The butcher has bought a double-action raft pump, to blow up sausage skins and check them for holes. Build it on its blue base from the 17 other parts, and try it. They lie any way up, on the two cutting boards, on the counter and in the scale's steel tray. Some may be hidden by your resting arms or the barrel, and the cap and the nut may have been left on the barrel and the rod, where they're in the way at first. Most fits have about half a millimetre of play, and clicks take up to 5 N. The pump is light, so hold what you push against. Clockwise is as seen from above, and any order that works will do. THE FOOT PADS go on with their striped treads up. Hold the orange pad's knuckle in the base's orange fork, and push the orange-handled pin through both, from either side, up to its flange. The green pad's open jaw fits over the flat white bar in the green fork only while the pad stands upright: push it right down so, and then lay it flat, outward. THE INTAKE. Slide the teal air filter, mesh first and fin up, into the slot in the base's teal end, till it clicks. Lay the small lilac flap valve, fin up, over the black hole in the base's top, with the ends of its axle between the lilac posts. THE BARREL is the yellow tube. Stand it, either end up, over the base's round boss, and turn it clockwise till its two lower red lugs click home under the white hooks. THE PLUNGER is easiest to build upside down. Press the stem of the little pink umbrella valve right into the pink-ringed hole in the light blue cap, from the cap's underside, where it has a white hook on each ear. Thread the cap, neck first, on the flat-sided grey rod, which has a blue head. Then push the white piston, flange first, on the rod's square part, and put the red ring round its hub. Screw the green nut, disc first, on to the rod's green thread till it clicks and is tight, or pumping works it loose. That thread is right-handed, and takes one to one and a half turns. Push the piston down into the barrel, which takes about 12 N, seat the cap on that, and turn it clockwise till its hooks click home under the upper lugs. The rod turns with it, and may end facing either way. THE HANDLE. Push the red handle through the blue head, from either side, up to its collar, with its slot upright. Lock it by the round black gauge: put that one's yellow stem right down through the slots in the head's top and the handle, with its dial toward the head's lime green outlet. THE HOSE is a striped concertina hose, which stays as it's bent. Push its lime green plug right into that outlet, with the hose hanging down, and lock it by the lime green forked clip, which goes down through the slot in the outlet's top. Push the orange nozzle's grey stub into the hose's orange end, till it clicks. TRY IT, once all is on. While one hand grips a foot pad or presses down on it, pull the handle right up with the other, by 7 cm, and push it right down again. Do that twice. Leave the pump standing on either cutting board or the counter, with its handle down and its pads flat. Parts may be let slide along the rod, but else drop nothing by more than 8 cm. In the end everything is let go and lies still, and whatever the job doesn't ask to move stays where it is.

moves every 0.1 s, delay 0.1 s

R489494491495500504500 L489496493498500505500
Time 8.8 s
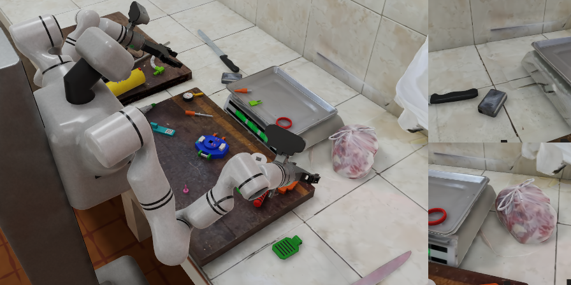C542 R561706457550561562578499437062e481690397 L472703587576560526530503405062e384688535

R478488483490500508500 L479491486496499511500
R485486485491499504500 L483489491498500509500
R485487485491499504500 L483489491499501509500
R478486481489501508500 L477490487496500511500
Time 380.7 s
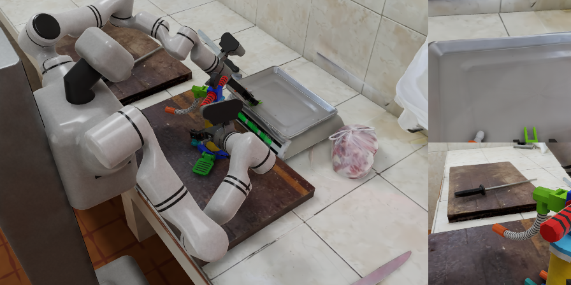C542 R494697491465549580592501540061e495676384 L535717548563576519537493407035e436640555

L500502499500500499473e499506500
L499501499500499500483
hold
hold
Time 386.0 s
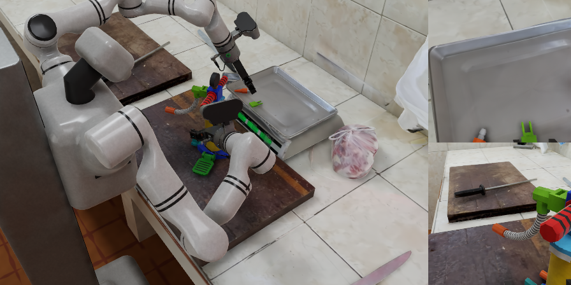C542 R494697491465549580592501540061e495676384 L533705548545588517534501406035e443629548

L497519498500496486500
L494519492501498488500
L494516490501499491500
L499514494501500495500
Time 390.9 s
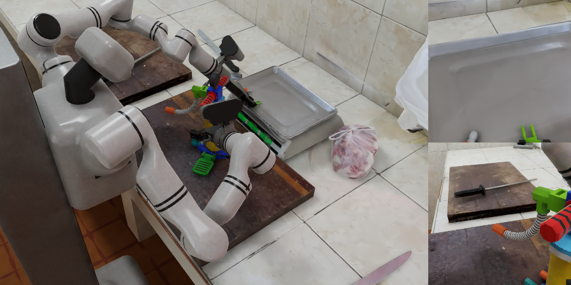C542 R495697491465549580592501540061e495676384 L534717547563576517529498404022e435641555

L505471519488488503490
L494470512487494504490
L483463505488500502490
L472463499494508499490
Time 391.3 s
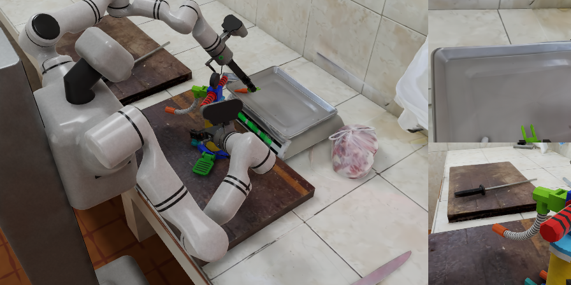C542 R495697491465549580592501540061e495676384 L533705550558581509536484408022e432633558

L466468493501515496490
L464472489504518494490e454497521
L466473490504517493490e454499517
L465476490504516493490
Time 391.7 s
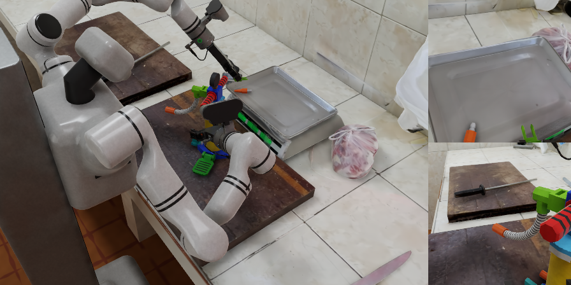C542 R495697491465549580592501540061e495676384 L520692545562578495513483402022e416628566

L465476490505516493490
L468474488507516492490
L470476487507515492490
L474476483508515492490
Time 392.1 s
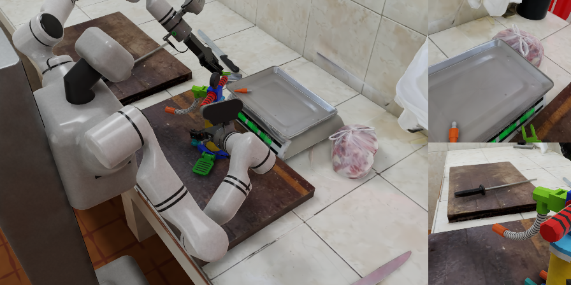C542 R495697491465549580592501540061e495676384 L506682538567572484486490401022e400626570

L477478481509514493490
L488486489521523492490e489502500
L497495499531530490490e499508501
L501500502533531490490
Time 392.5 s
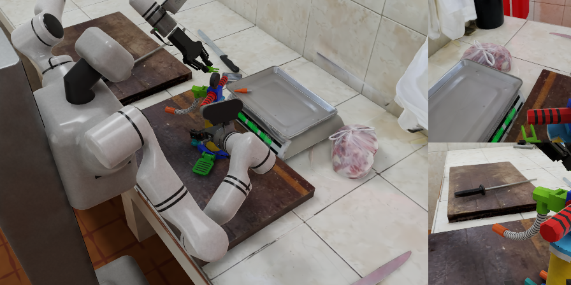C542 R495697491465549580592501540061e495676384 L499675532570569479456517412022e391625570

L501499502533532490490
L502498501533532490490
L502498502533531490490
L502498502533532490490
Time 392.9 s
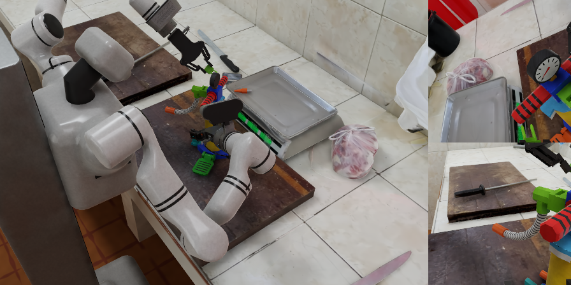C542 R495697491465549580592501540061e495676384 L498676532569569479429559461022e392627570

L502497501533532490490e504509501
L503497501533531490490e504510501
L503499501533532490490
L502499501533533490490
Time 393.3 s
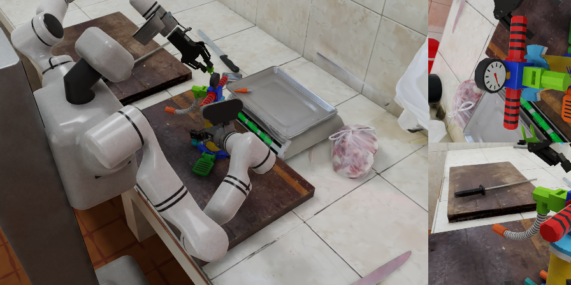C542 R495697491465549580592501540061e495676384 L499676532569569479437572530022e393629570

L502497502533532489490
L502497502533531490490
L502498501533531490490
L502497501533532490490
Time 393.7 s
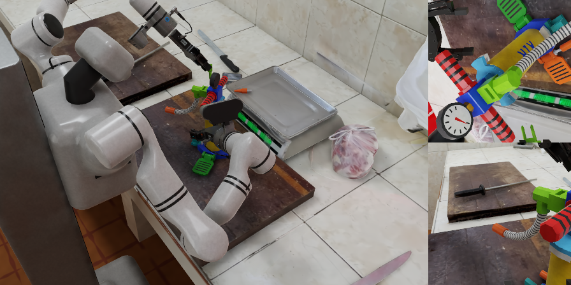C542 R495697491465549580592501540061e495676384 L499676532569569479477549584022e393630570

L502498501533532490490
L497489489524524491490e501502500
L493481476515516493490e501497500
L493481472512513495490
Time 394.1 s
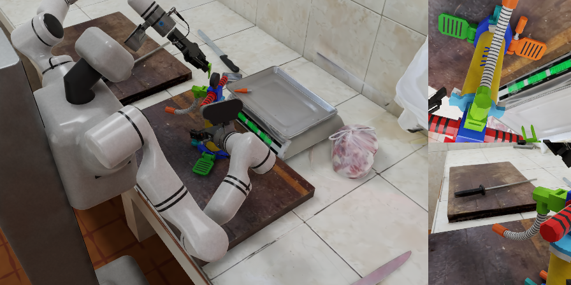C542 R495697491465549580592501540061e495676384 L498674531570569479516514598022e394631570

L497484478511510496490
L499485482509508496490
L500489488506505497490
L501490492505504497490
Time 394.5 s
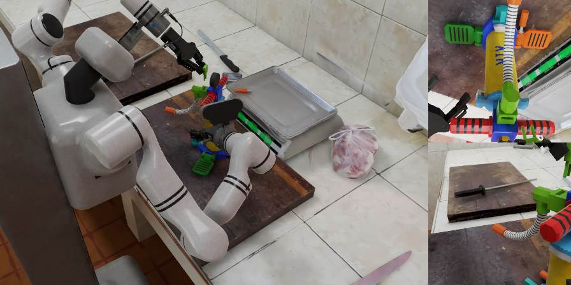C542 R495697491465549580592501540061e495676384 L495668520570568477532499595022e397626570

L501491492505504497490
L501491493504504498490
L502492494504503498490
L502493495503502498490
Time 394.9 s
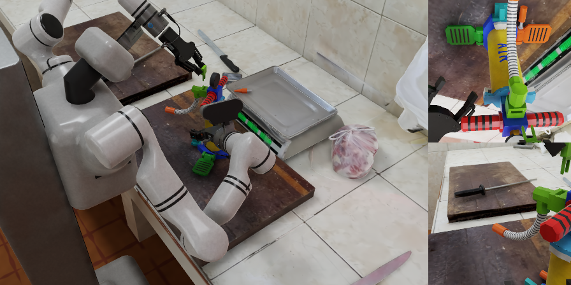C542 R495697491465549580592501540061e495676384 L494667516569568477537493593022e399624570

L501494495503502498490
L501494495503502498490
L501494495503502498490
L502496498
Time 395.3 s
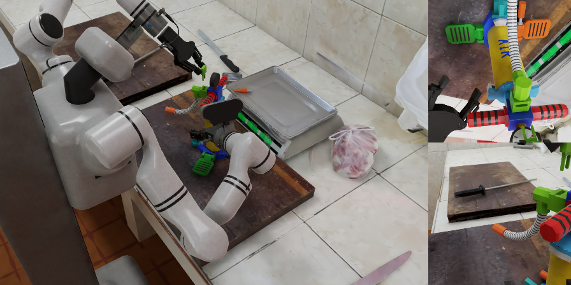C542 R495697491465549580592501540061e495676384 L494665514570568477540489591022e400622569

L502497501
L502498502
L502498502
L502497501
L502497501
L502498501
hold
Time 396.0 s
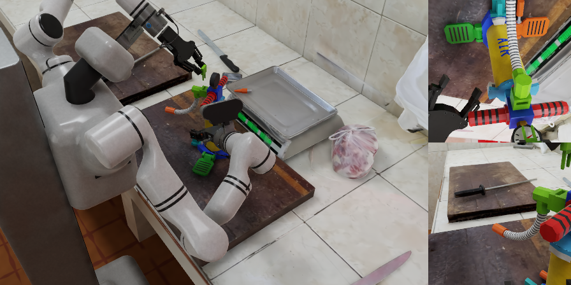C542 R495697491465549580592501540061e495676384 L494664513570568478541488591021e401622569

hold
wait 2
L500505501499501501490
L500510501
L499513501498500502490
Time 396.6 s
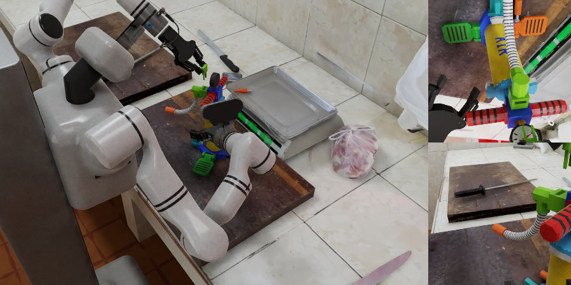C542 R495697491465549580592501540061e495676384 L495665514570567477541487590021e401622569

L499511500
L499508500499500501490
L499507499
L499508499
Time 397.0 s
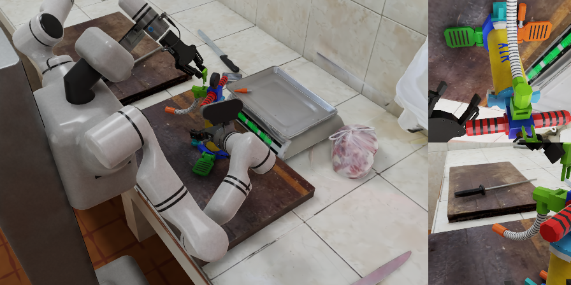C542 R495697491465549580592501540061e495676384 L495668514569568476541490591021e400625570

L499509499
L499508499499500501490
L499504499
L499502499
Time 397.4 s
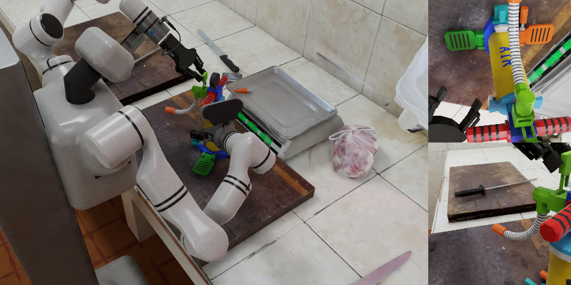C542 R495697491465549580592501540061e495676384 L495671514569568476541490591021e400627570

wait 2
L499502500
L498503500499500501490
L499504499
L499504499
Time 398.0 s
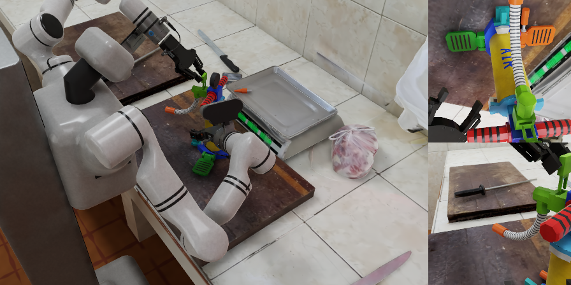C542 R495697491465549580592501540061e495676384 L495671514569569476541491591021e400627570

L500504500
L500504500
L499506499
L499507499
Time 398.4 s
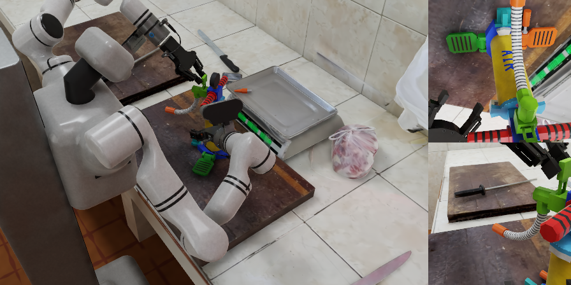C542 R495697491465549580592501540061e495676384 L495673514568569476541491591021e400628570

L499508500
L500508500
L500506500
L500505499
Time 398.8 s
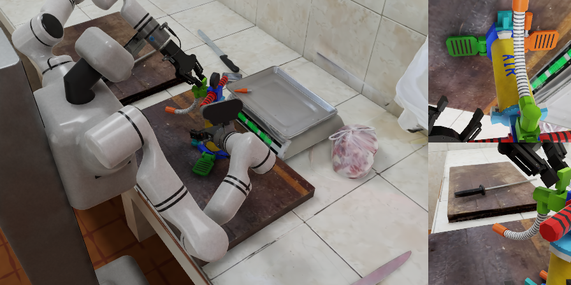C542 R495697491465549580592501540061e495676384 L494675514568569476541491591021e400630570

L500505499
L499506499
L499505500
L499503500
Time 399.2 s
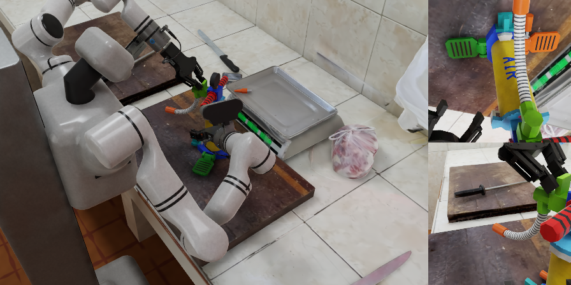C542 R495697491465549580592501540061e495676384 L495677514569568476541491591021e400631570

L499503500
L498503500
L498503500
L498503500
L498503500
L498503500
L499503500
L499503500
L498503500
L498503501
L498503501
L498503501
L498503500500500501514
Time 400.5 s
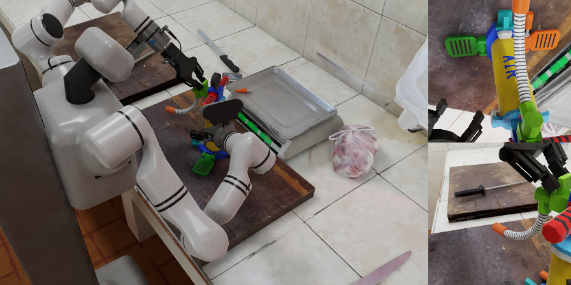C542 R495697491465549580592501540061e495676384 L495677514569568475541491591021e400632570

L498503500500500501510
L498502501500500501507
hold
hold
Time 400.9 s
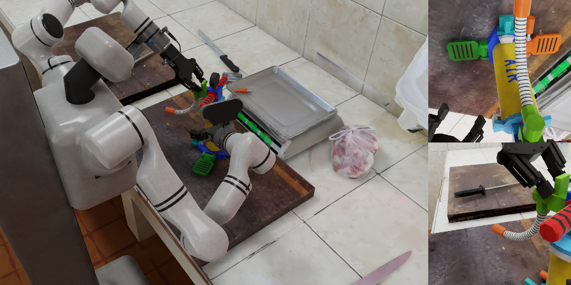C542 R495697491465549580592501540061e495676384 L494678514568569475542491590031e399632570

L501498501
L494487503
L487479505
L487481507
L495486504
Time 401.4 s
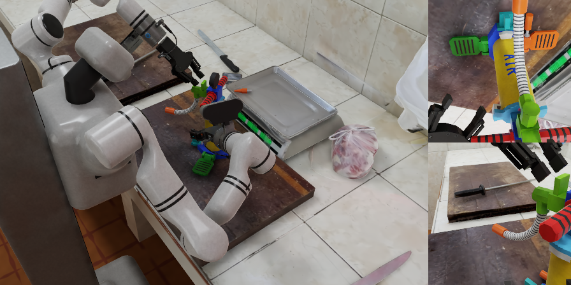C542 R495697491465549580592501540061e495676384 L491673515569568475542492590031e397628570

L504486500
L507486498
L506489497
L504491498
